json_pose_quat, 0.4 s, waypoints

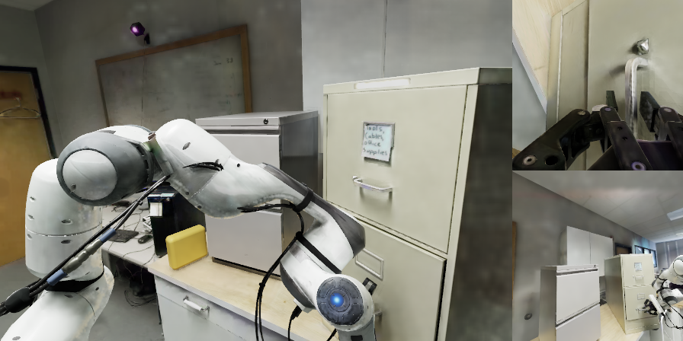R 476 -421 219, 77 10 -63, 61 -38 70, 26. Camera -165 -571 738, 80 55 -24, 56 -83 -5
{"arm": {"position": [0.476, -0.421, 0.219], "rotation": [0.204, 0.736, 0.520, 0.381], "gripper": 0.026}}

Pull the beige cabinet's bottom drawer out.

{"arm": {"position": [0.479, -0.420, 0.220], "rotation": [0.208, 0.738, 0.522, 0.374]}}
